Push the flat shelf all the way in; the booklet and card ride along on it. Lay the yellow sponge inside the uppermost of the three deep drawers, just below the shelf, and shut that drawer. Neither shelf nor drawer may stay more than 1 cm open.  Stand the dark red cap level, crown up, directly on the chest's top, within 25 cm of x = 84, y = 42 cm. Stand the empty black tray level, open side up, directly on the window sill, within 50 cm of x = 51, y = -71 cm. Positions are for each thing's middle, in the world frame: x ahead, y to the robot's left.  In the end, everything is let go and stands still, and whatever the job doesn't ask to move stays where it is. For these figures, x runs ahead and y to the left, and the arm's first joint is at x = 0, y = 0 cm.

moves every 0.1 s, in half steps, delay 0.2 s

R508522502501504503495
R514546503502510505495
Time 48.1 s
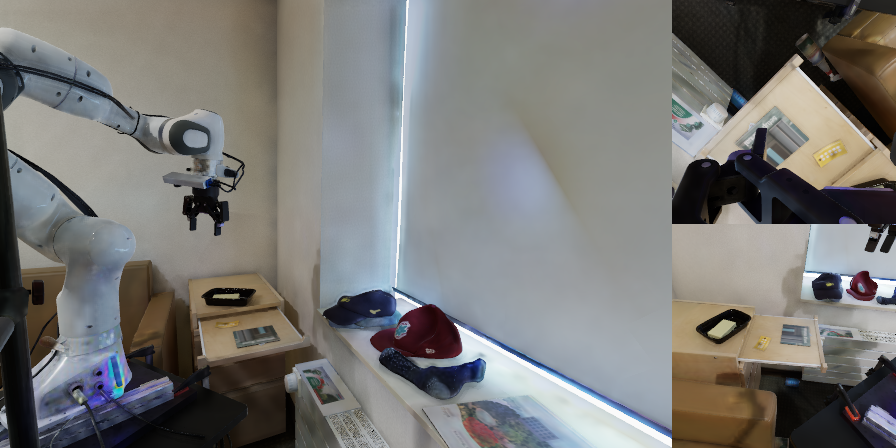C508 R408544495492599505407490536089e352465389

R524572506504516509490
R528588507504520514494
R529596509504522514490
R531596510504524514495
R530596512504524514490
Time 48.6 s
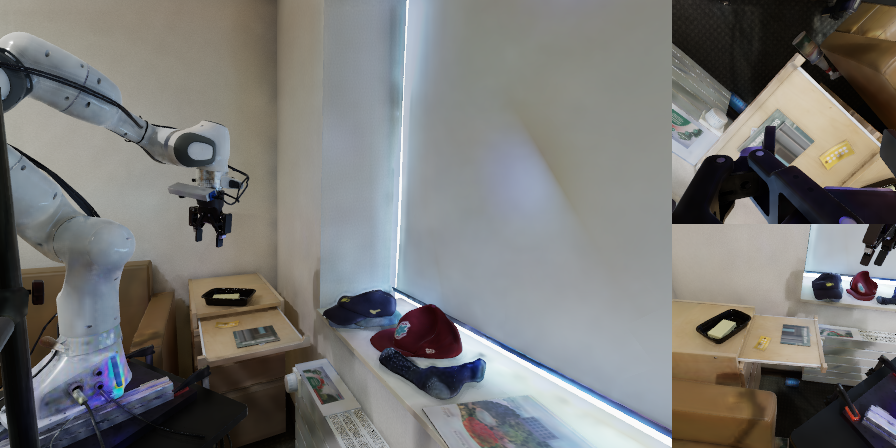C508 R411555496488599507410486542077e355462393

R530594512504524514494
R531594510506524515489
R531594510506522515494
R534596509504520514490
R534596509504520514495
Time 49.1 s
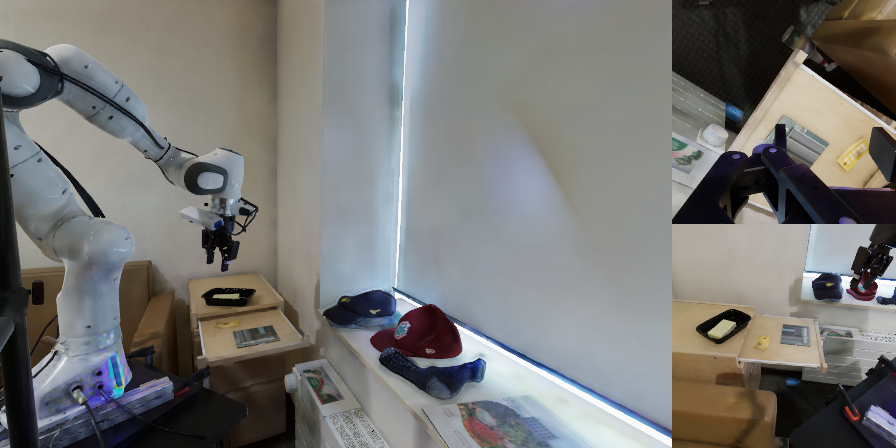C508 R416572497481598512419478554060e362457404

R533596511504520514490
R532598513504520514495
R531598515504518514488
R532598516502518513494
R537598516502518513489
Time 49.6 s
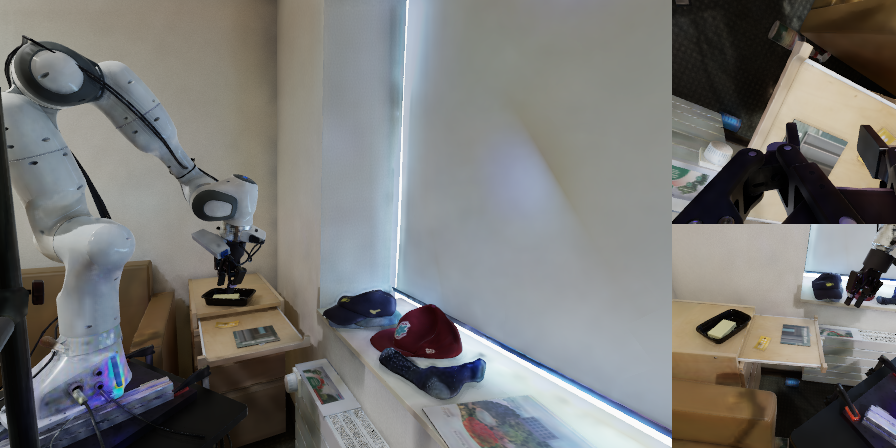C508 R421589498475595517429470564048e372454419

R543598517501518510494
R548600517501518510488
R548602517500518509494
R549602515500518509489
R549604515500518509494
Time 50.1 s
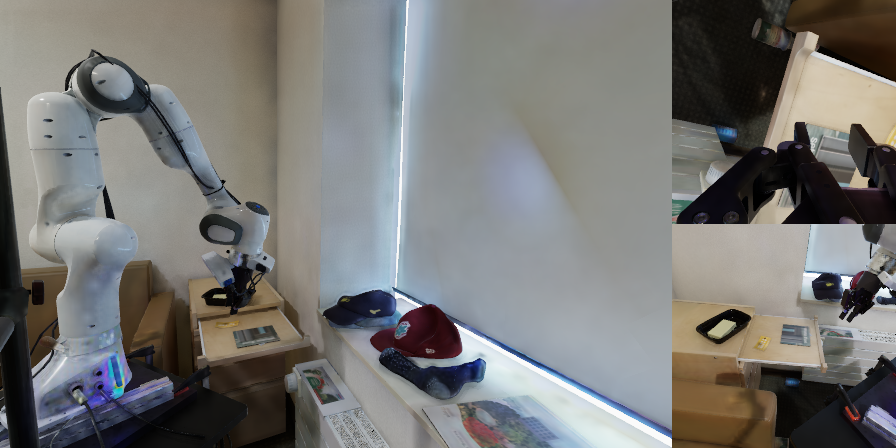C508 R425606500469592524441461571031e383456440

R549604515501518510488
R546604516501518510494
R543604517502518513488
R543602517504518514494
R542602519506518515488
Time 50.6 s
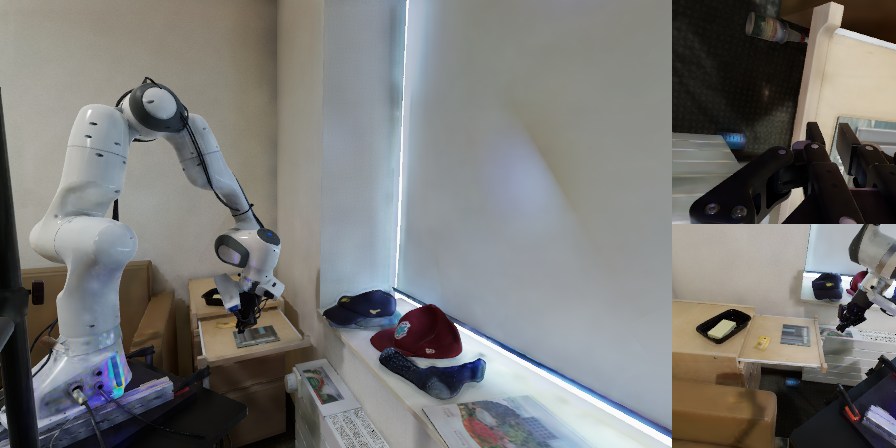C508 R431623501467590528453459578019e393465461

R542602519506518515494
R539602520507520513489
R538604521507520513494
R524588536506516510494
R511572547505510507500
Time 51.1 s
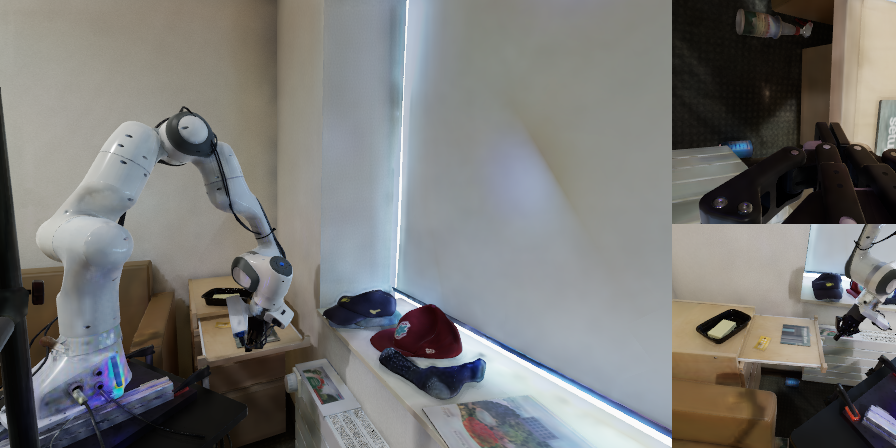C508 R437640502464587534467454582001e404478474

R498548558506506506500
R487528564507504504500
R482514565511504504500
R481506563513504505500
R476504572521506507500
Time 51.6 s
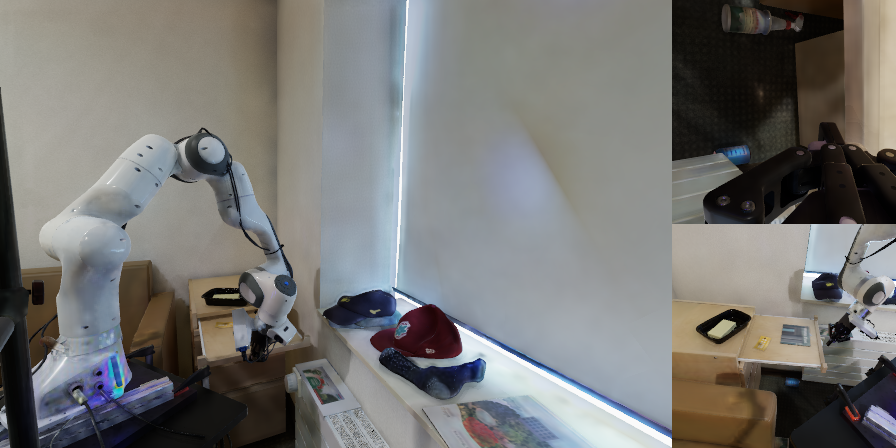C508 R436649510462585537472451583000e410488480

R472504580527506508500
R464504594535506510500
R461504604540504511500
R459504607542504512500
R458504609542504512500
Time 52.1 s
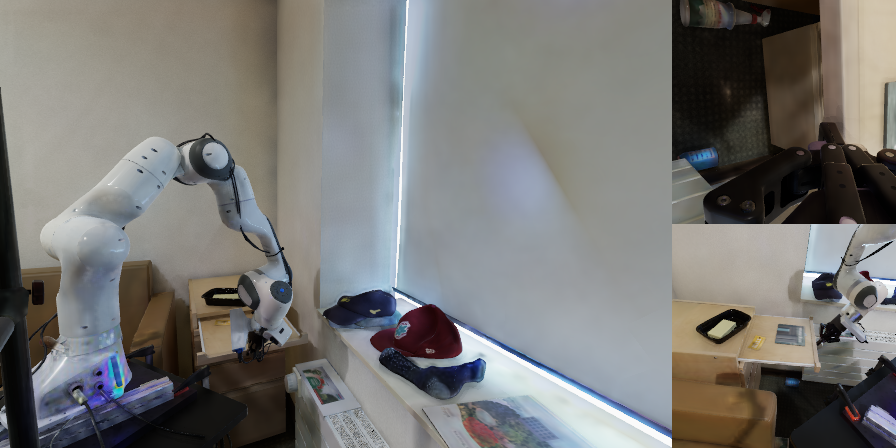C508 R431650522460577549476439576000e412491481

R458504609542504512500
R458504609543506510500
R459504607543506510500
R459504607543506510500
R460504606542504512500
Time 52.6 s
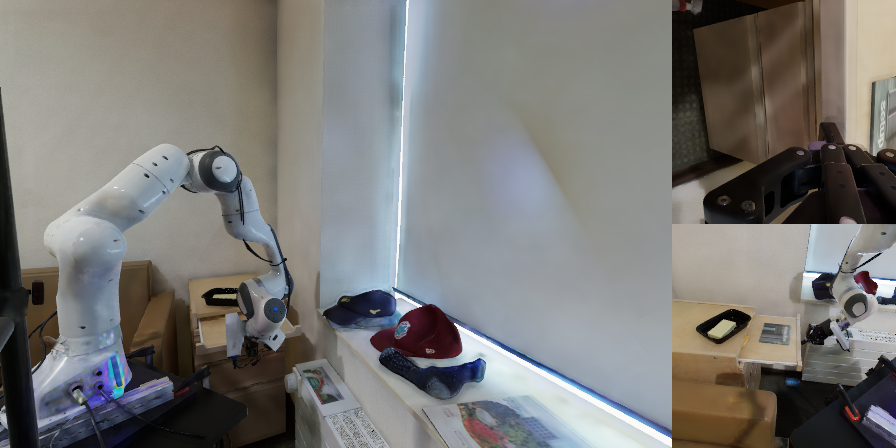C508 R422651540457561566482422560000e416498483

R461504607542506512500
R461504607542506512500
R461504607543506510500
R461504607543506510500
R463504608543506510500
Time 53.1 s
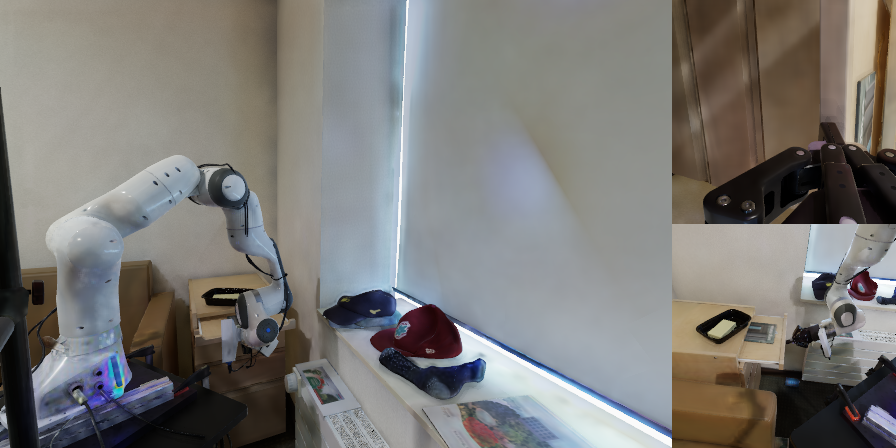C508 R414652556455541579488409540000e421509485

R463504608543506510500
R464506606542508512500
R464506606542508512500
R464506606542508512500
R469506597536508509500
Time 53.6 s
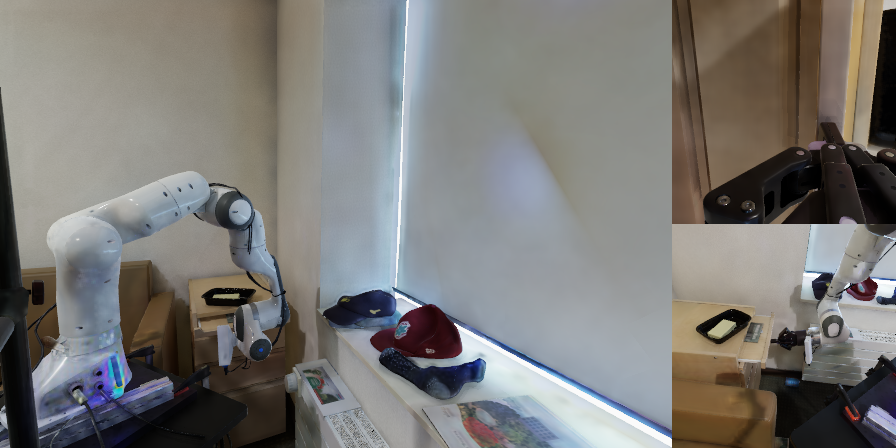C508 R406652573455519587495402518000e423523487

R473506590530506508500
R480506573520506504500
R486506563514504503500
R489504549508504502500
R492502539506502501500
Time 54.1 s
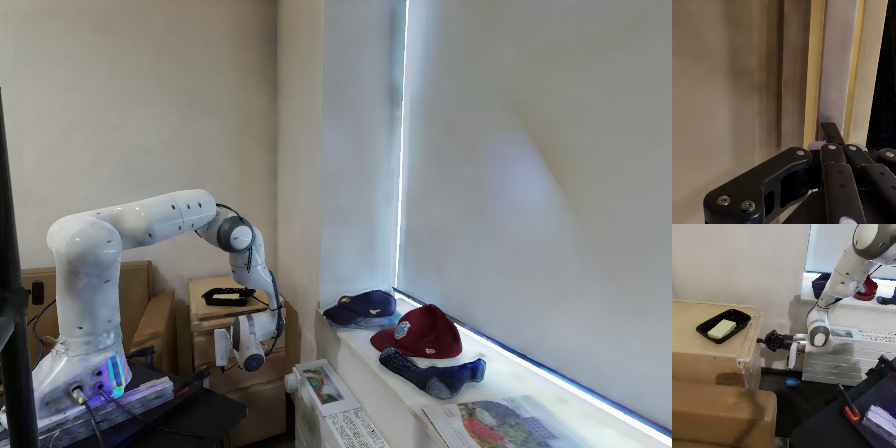C508 R400653586456503590500400503000e423536489

R491502534
R491502532
R489502533
R489504533
R489504528
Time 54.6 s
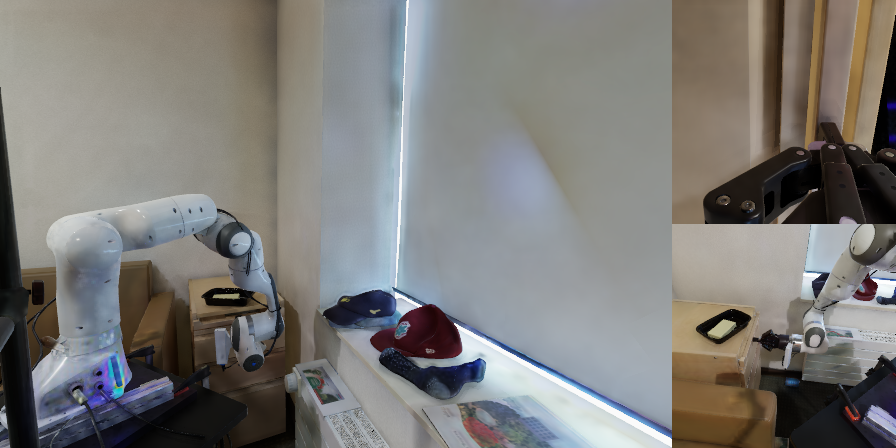C508 R400653590456500590500400500000e422540490

R490506522
R499506506
R503508495
R504508493
R507514488
R509518484
R510518483
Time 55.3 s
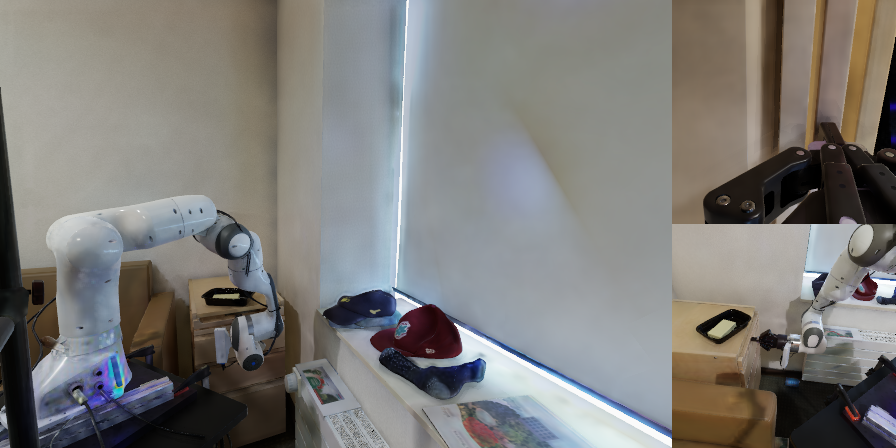C508 R399653592456500590500400499000e421541490

R510520487499502502540
R508518490500502500540
R503514499500500500540
R499510506502500501540
R498506508502500501538
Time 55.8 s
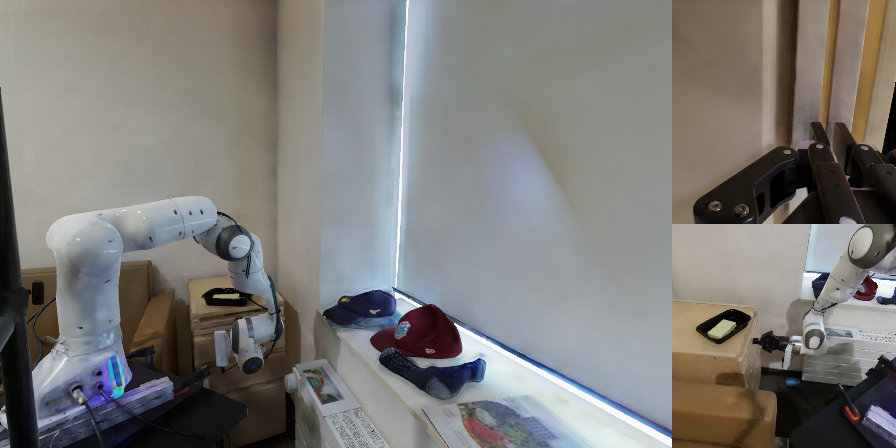C508 R400655590457501590500400501024e421542490

R498506508502500501529
R497504505502500501519
R495504504500500500509
R494504503
R494504503
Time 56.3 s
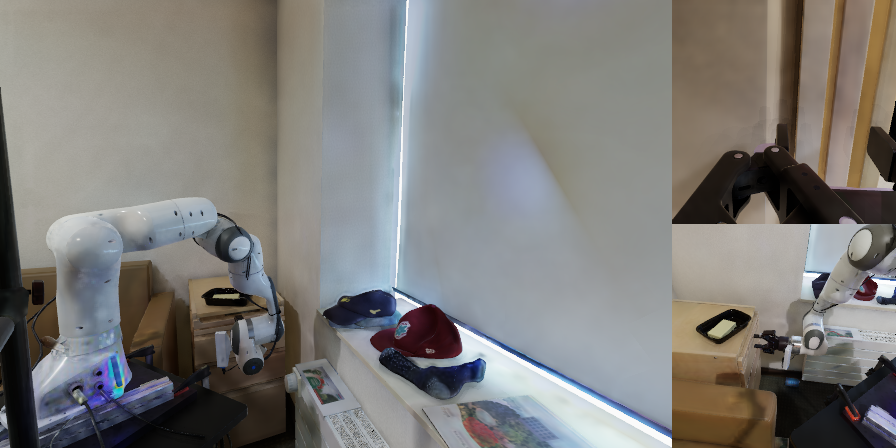C508 R400656590457500590500400500063e421543490

R495504504
R496504503
hold
hold
hold
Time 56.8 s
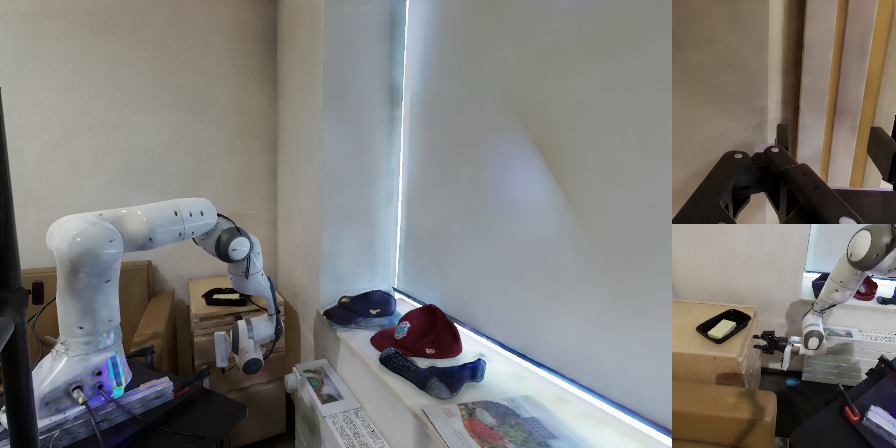C508 R399656591457500590500400500063e421543490

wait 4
R499500506
R495500513
R492500518
R489502519
R488504521
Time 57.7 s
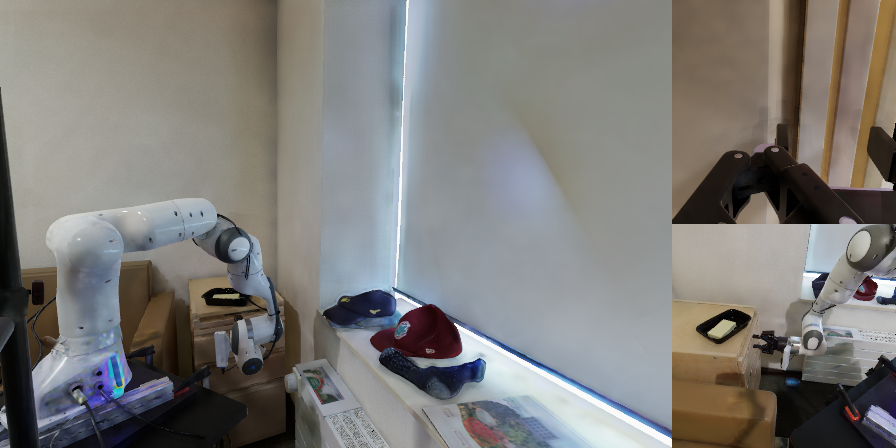C508 R399656592458500591499400500063e420543490

R489504519
R492502518
R493500517
R496496516
R498492512
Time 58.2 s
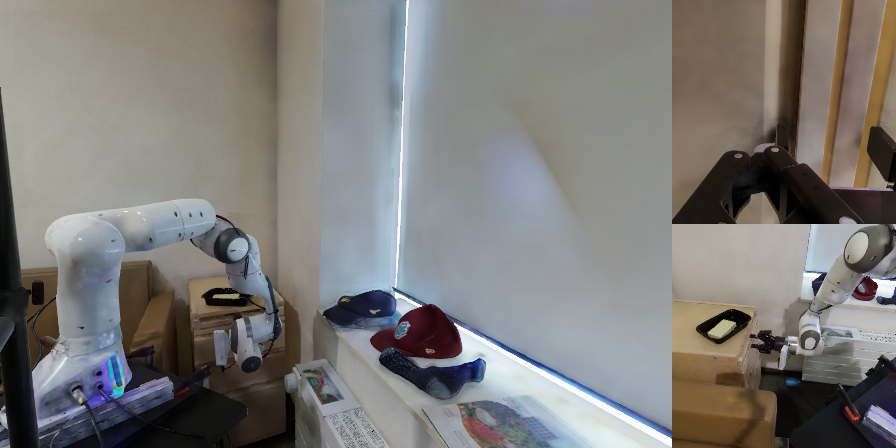C508 R397655595457499590499400499063e419544492

R499490511
R498486508
R499482506
R499476506
R499468506
R500462504e499454506
R498464503e499456506
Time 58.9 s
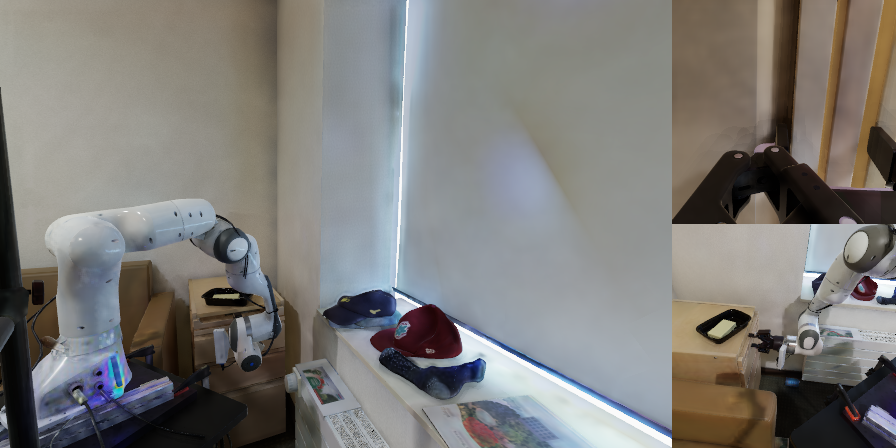C508 R397654596457499590499400498063e418543492

R496468503
R495470502
R495470502
R495470502
R495470502
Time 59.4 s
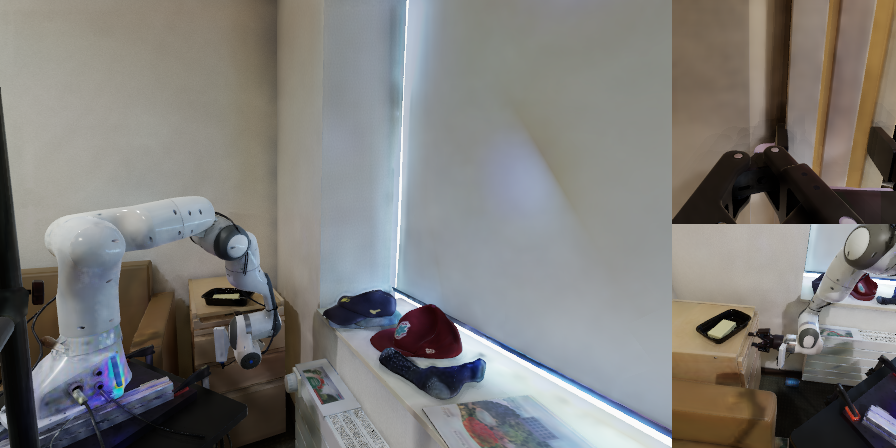C508 R398654596458501591499400500063e418541492

R496470500
R496470500504498505500
R495468502506498506500
R495468502507498504500
R494468503509498505500
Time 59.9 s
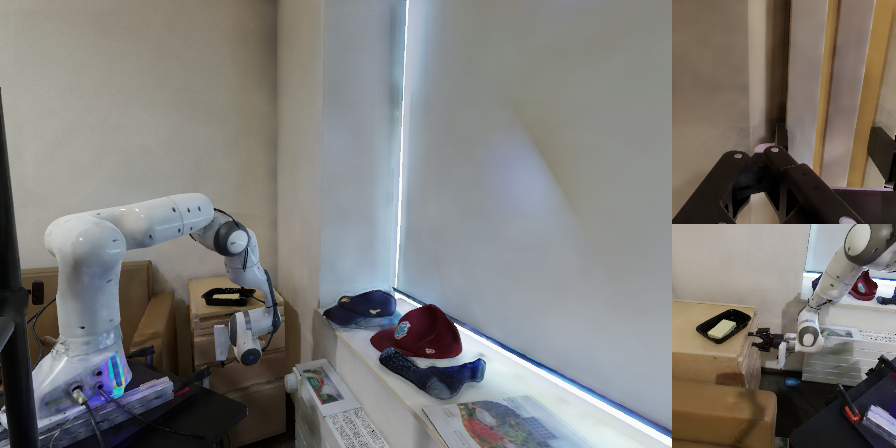C508 R398654596458504591498400504063e418539493

R494468503509498505500
R502468485509498505500
R512468466509498505500
R524468440509498505500
R533468420509498505500
R540468408509498505500
R542468400510498503500
R543470398510498503500
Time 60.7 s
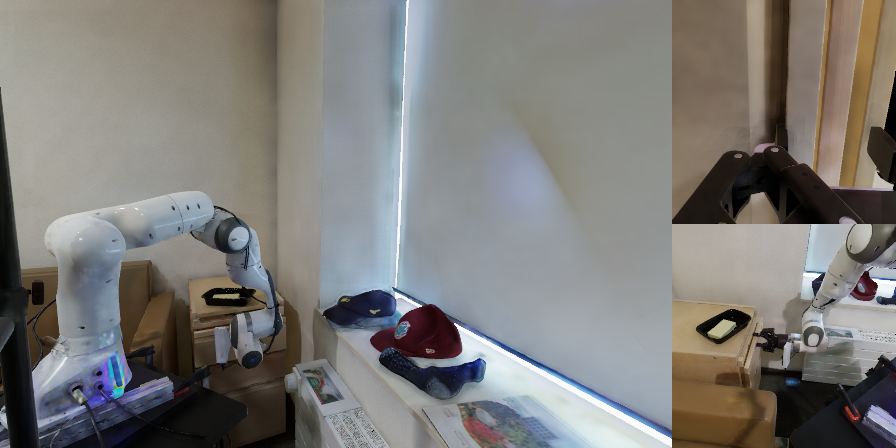C508 R402654588458505591499400505063e420537491

R542470400511498501500
R541470401511498501500
R540470403511498501500
R539470405511498501500
R537470408512498500500
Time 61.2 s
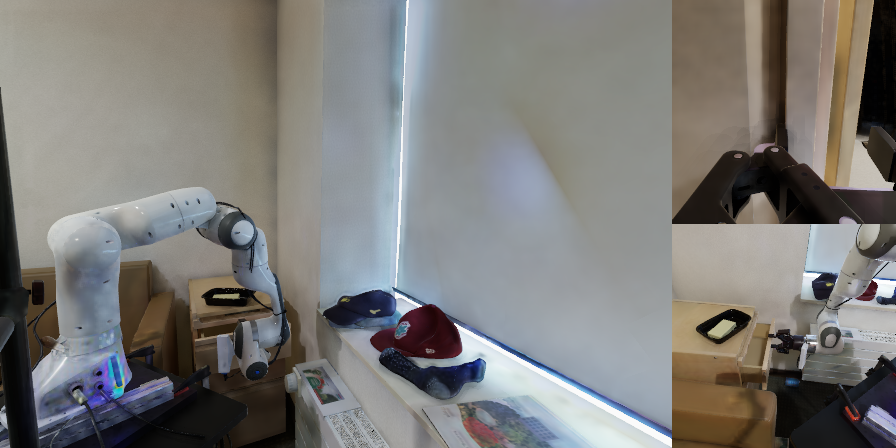C508 R410653571458504591500400505063e426533486

R527470430512498500500
R523476437512498500500
R520480447512496500500
R518482451512496500500
R515484456512496500500
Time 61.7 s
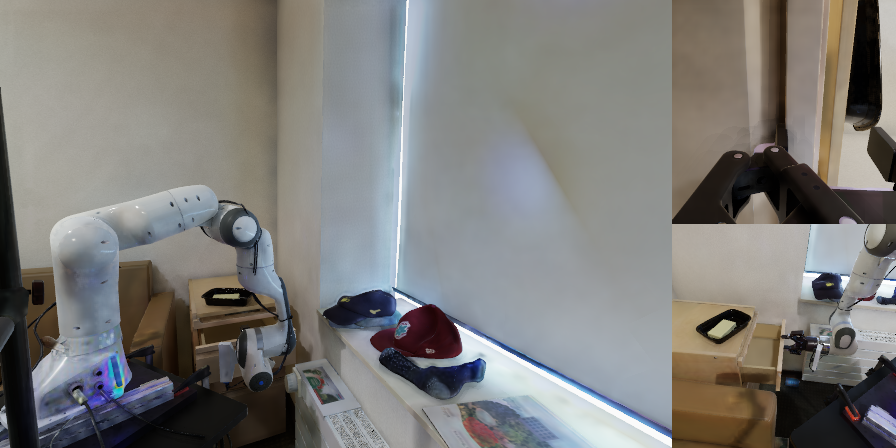C508 R416653559459505591500400505063e430532481

R511492463512498500500
R508498470512498500500
R506504476512498500500
R505508478512498500500
R505514478510498499500
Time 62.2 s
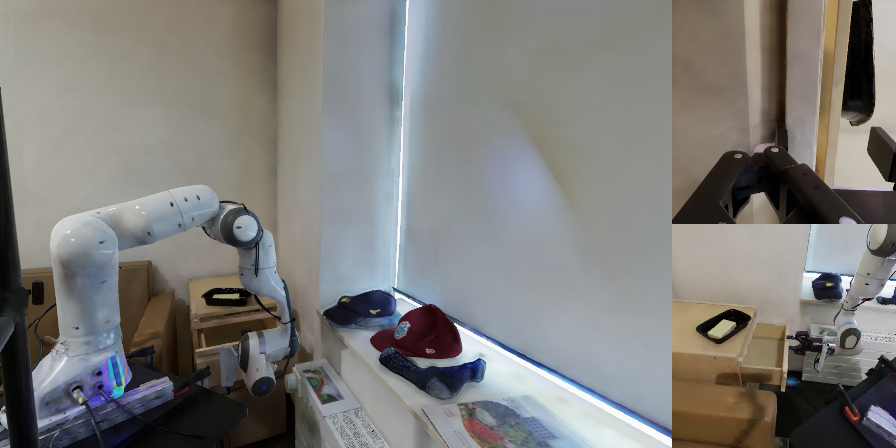C508 R418653554458504591500400505063e431532480

R506520476510498499500
R506522476510496499500
R505522478510496499500
R504522480510496499500
R503522481510498499500
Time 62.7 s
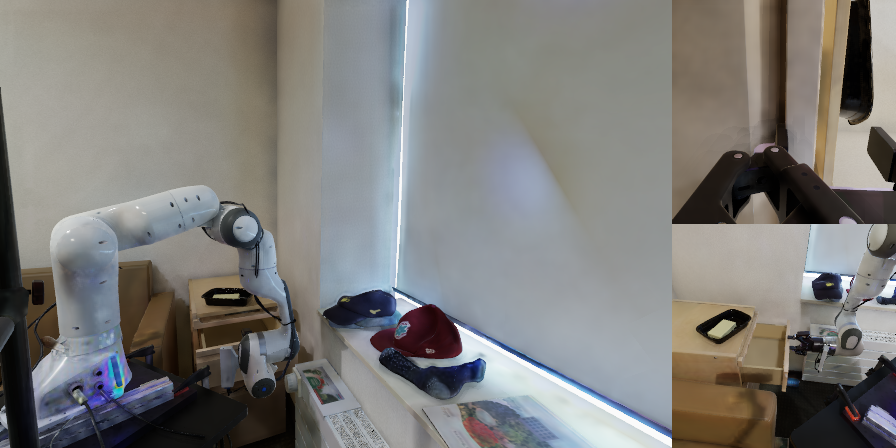C508 R418653553458503591501400504063e432533479

R503522483508498498500
R503522486507498499500
R501522489
R499524497
R494524503
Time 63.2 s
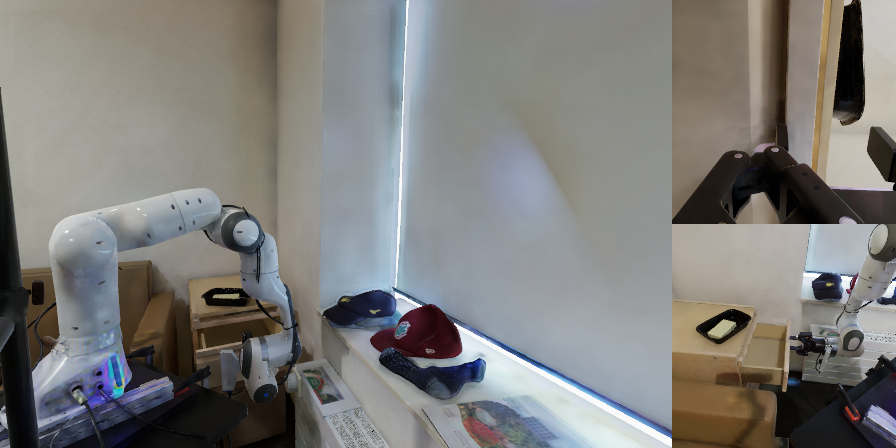C508 R419653551457499590501400499063e433535477

R490518510
R490512510
R494508506
R496508503495500497500
R498506499495500497500
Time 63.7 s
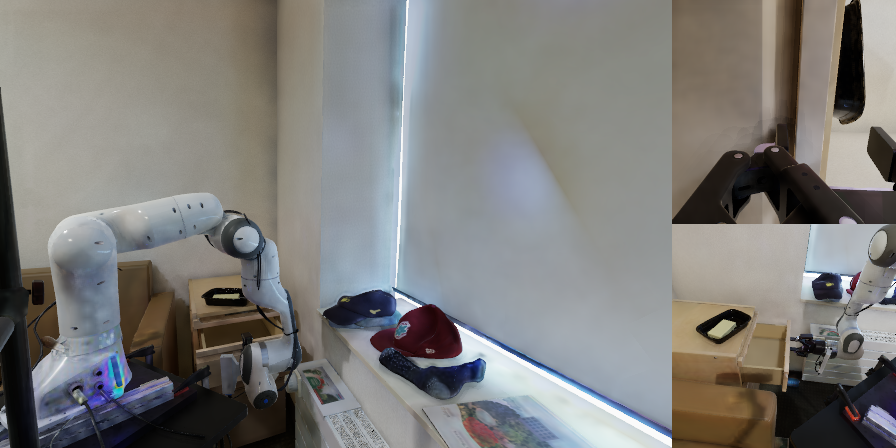C508 R419655551457497590501400498063e434538476

hold
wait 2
R504500489
R510500478
R517486461492500498500
R522468448489500499500
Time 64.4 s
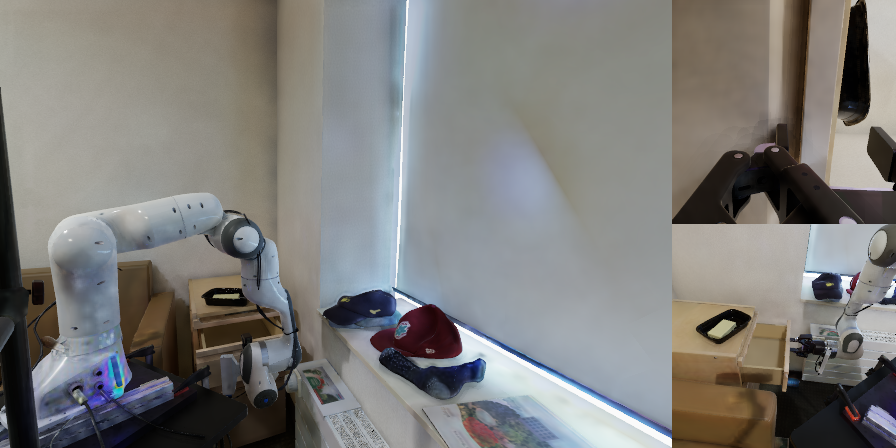C508 R419656551457499590500400499063e434537476

R516436459480500496500
R507410474470500492500
R493392496461500492500
R482384513455500491500
R468390528449502492504
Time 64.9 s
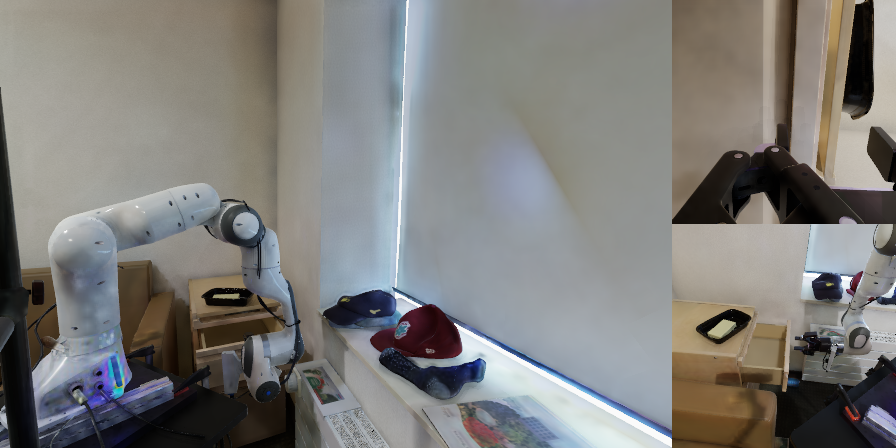C508 R423651546458512590495401511063e431524477

R458398539448504492500
R453408543448506492507
R451416546449508492500
R453420547449510492508
R458424547451510493500
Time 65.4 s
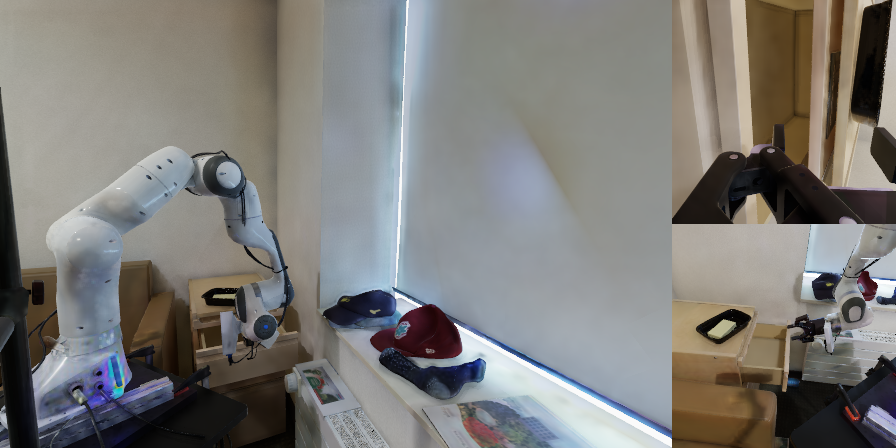C508 R417637555459544580486410542071e415495481

R461426549451510493506
R463428550453510494500
R462434552453510494506
R464438558454508493500
R466448566455508491506
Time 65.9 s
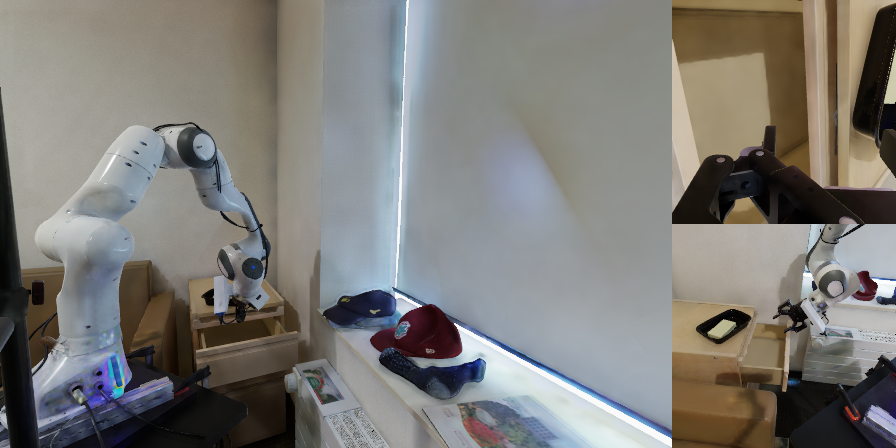C508 R408625565466570563482430569078e395479481

R465458572456510492500
R465472576459510491500
R465484576462512490500
R469498577465512490500
R472512579466512488500
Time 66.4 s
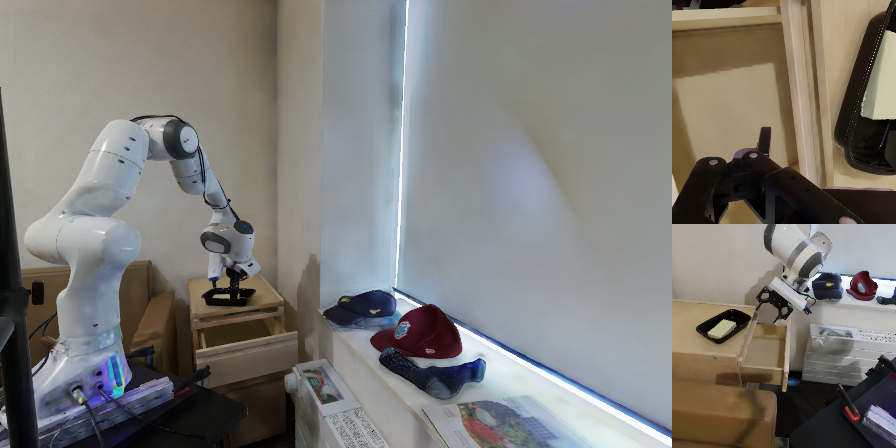C508 R399615578474587542478453585084e381476482

R474526579468512487500
R474538579468510487500
R474542579467510489500
R477544579466510488500
R480542581466510488500
